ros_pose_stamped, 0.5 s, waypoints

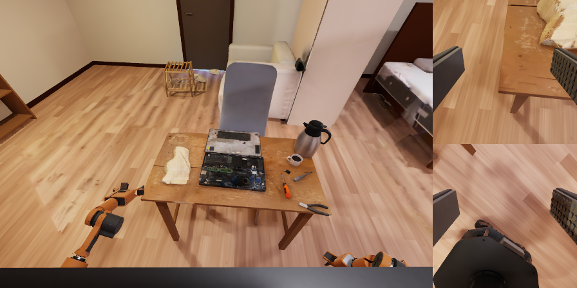R 213 -452 83, 12 -16 -98, -80 -60 0, 73. L 560 401 131, 75 2 -66, 1 -100 -1, 73. Base. Camera 55 1 928, 71 0 -70, 0 -100 0
right_pose: {position: {x: 0.2129, y: -0.4515, z: 0.0833}, orientation: {x: 0.889, y: -0.447, z: 0.090, w: 0.046}}
right_gripper: {position: 0.0726}
left_pose: {position: {x: 0.5596, y: 0.4007, z: 0.1309}, orientation: {x: -0.911, y: -0.003, z: -0.413, w: 0.007}}
left_gripper: {position: 0.0726}
base: {forward: 0.0000, left: 0.0000, turn_left: 0.000}

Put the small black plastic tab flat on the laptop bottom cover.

left_pose: {position: {x: 0.5595, y: 0.4005, z: 0.1306}, orientation: {x: -0.911, y: -0.004, z: -0.413, w: 0.008}}
base: {forward: 0.0239, left: -0.0051, turn_left: 0.013}
